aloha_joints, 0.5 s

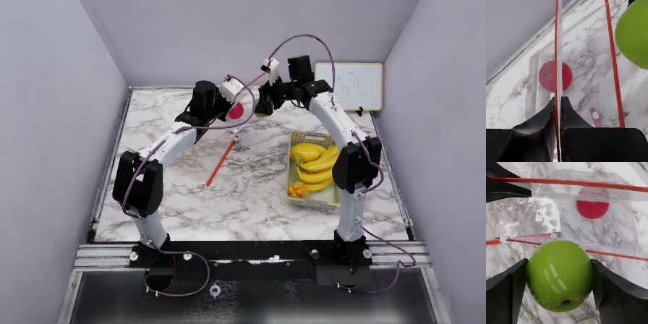R joints 20 120 116 -36 -36 -17, 482 -39 224, 39 76 -52, 84 -53 -14, 69. L joints -23 103 79 2 12 19, 488 74 210, 76 -55 -36, -64 -73 -24, 2. Camera -163 41 951, 49 -1 -87, -1 -100 1
[-0.407, 1.793, 1.380, 0.039, 0.213, 0.335, 0.02, 0.343, 2.088, 2.016, -0.620, -0.623, -0.294, 0.75]

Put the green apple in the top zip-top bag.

[-0.407, 1.793, 1.380, 0.039, 0.213, 0.335, 0.00, 0.354, 2.091, 2.048, -0.534, -0.689, -0.297, 0.59]
